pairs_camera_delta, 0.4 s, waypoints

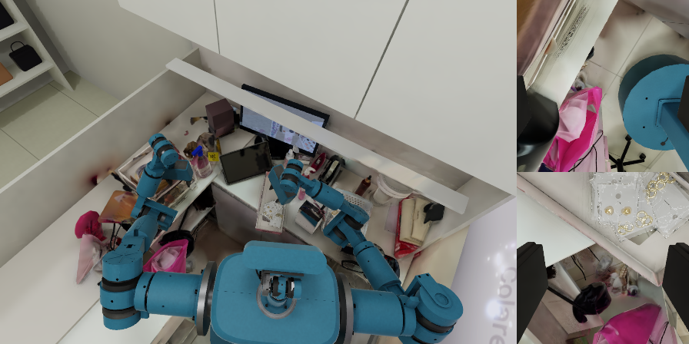R 74 97 1244, -18 40 90, 40 86 -31, 56. L -335 47 1211, 1 51 86, 99 9 -6, 72. Camera 1288, 2 -53 -85

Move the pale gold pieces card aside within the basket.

R: position x=+11 y=-23 z=-27 rotation rx=+0.6 ry=-0.5 rz=+0.6 grip=-2 | L: position x=+0 y=+0 z=+0
